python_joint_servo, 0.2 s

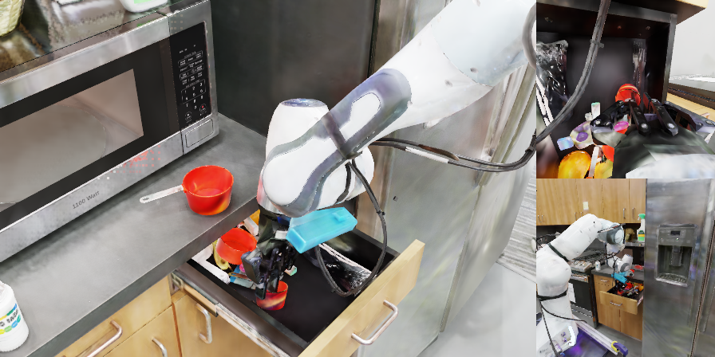R joints -10 53 21 -98 1 146 -2, 622 154 -81, -9 28 -95, -6 96 29, 26. Camera 101 603 720, 59 -51 -63, -66 -75 0
arm.servo_j([-0.173, 0.932, 0.361, -1.718, 0.014, 2.547, -0.032])
arm.gripper.move(0.026)

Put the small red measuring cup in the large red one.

arm.servo_j([-0.154, 0.956, 0.349, -1.695, 0.010, 2.569, -0.028])
